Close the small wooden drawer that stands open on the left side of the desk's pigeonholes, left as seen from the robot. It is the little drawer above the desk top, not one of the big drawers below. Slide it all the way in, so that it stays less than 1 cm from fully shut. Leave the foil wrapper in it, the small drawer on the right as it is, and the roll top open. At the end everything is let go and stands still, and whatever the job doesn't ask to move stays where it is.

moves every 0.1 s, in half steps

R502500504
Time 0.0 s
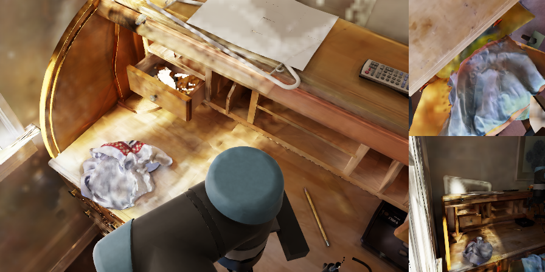C555 R507650290503600500524499403085

R508502514500496496500
R519502530501492491500
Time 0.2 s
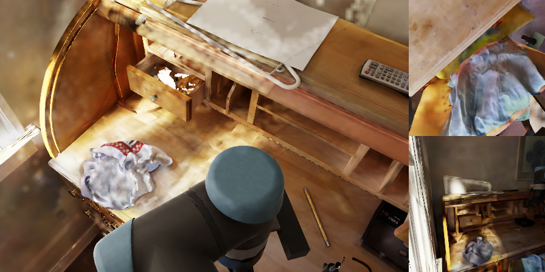C555 R508650291503600500524499403085

R529504552500484484500
R540506577502478478500
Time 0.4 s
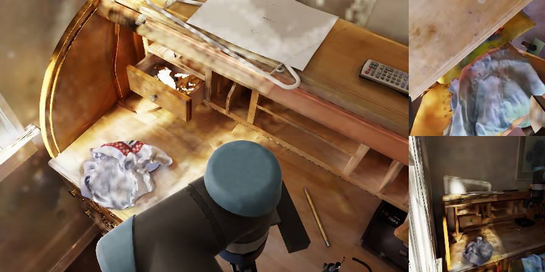C555 R509650293506600500527498404085

R544506605504472470500
R547508633505468464500
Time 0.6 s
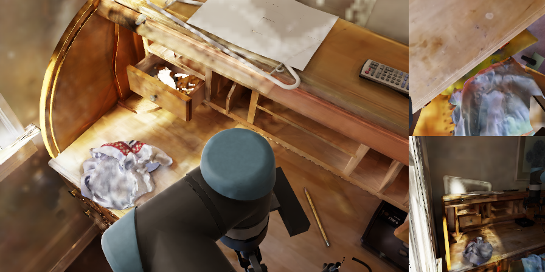C555 R512651299512599501532497405085

R541508662508464458500
R528508687510462455500
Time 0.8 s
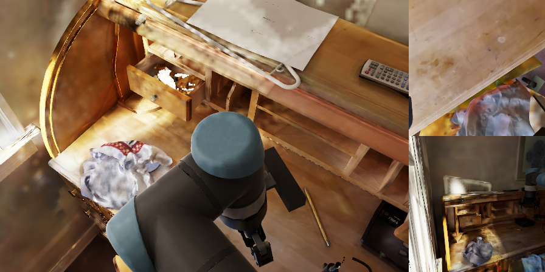C555 R515651308520598504539496408085

R511510709514458453500
R488510728518456450500
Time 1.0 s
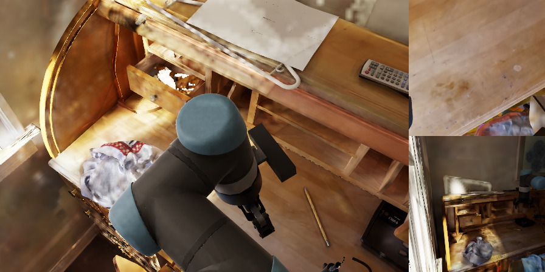C555 R517652320529595508546494411085

R459510741523456449500
R430512747528456449500
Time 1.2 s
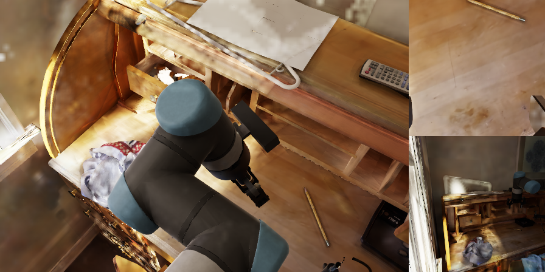C555 R515652335538591516553492416085

R398512746533456452500
R408510685526468464500
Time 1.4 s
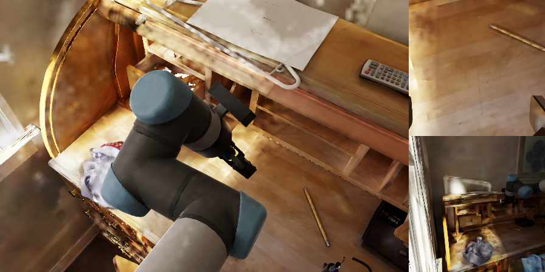C555 R510653349546585525560491420085

R385512678528468468500
R365512669530470469500
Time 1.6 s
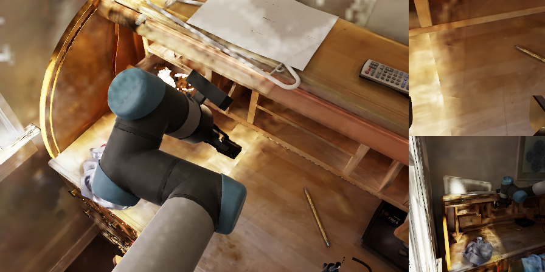C555 R504653360549580533564492424085

R337516668535468469500
R313518661538466471500
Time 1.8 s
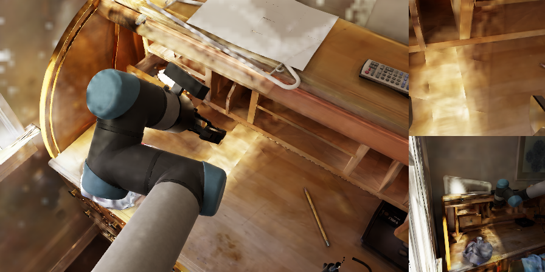C555 R495654371552574542569492428085

R299520646540468472500
R295520622539470477500
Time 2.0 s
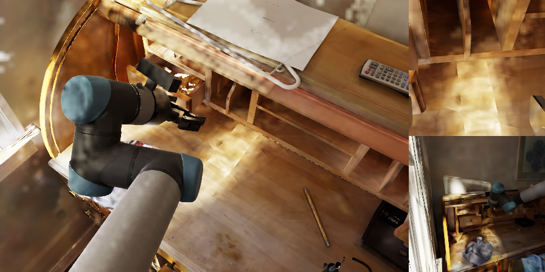C555 R484655380553567551573494432085

R300520597537474480500
R315520576534476485500
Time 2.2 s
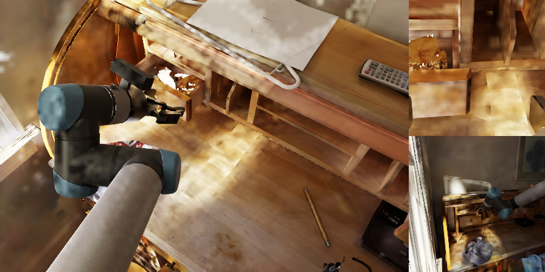C555 R472656387553560560577496436085

R337520554529480490500
R366518537523484493500
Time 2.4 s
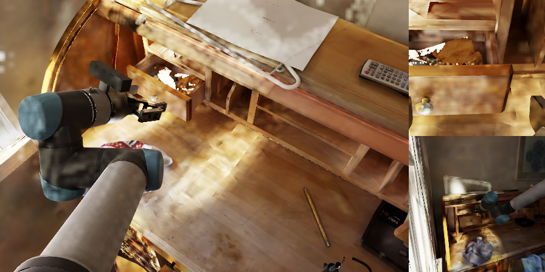C555 R462657391551555566580498440085

R402514523516488496500
R436510513511492497500
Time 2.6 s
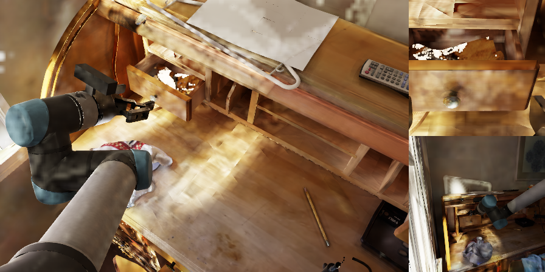C555 R455658392550552569581499442085

R464508506505496499500
R480506502
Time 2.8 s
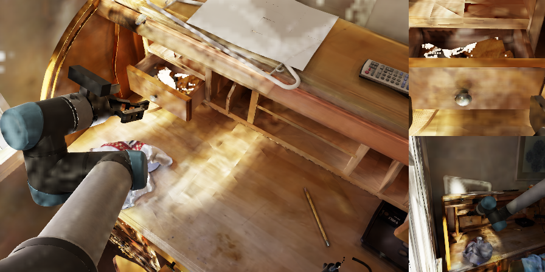C555 R453658393550550571582500443085

R490504501
R493504500
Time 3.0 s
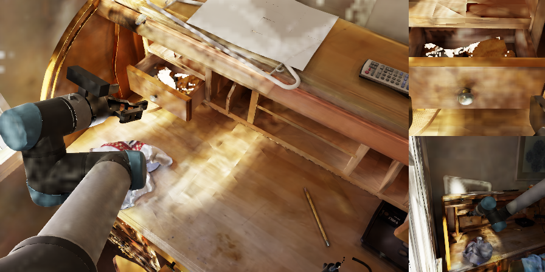C555 R452658393550550571582500443085

R496504500
R497504501
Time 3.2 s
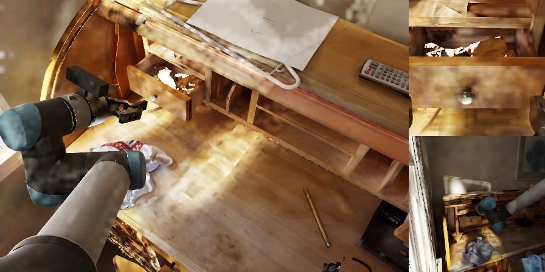C555 R452658393550550571582500443085

hold
hold
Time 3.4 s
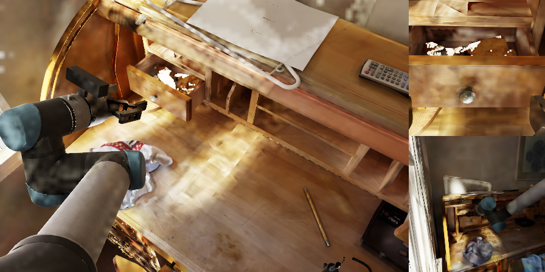C555 R452658393549550571582500443085

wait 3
R504508505
R506520510
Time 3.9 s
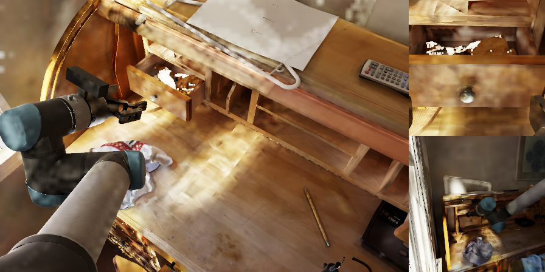C555 R451659393549550571582500443085

R509528517
R510532518
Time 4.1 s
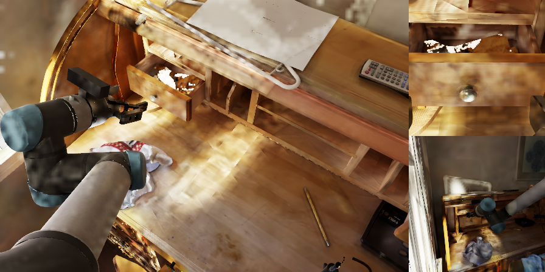C555 R452660394549550571582500443085

R513536522
R514538523
